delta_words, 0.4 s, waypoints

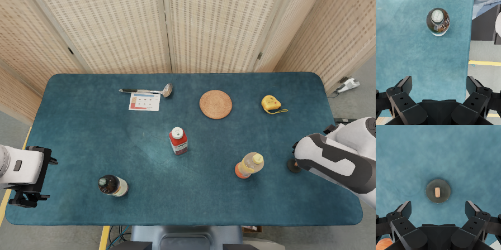R 440 759 171, 0 100 0, 71 0 -70, 85. L -391 574 79, 0 100 0, 0 0 -100, 85. Camera 852, -1 92 39, 100 1 0

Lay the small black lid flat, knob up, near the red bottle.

R right 4 down 4 away 6 tipaway 0 open 1 L right 2 down 1 near 2 tipaway 0 open 1
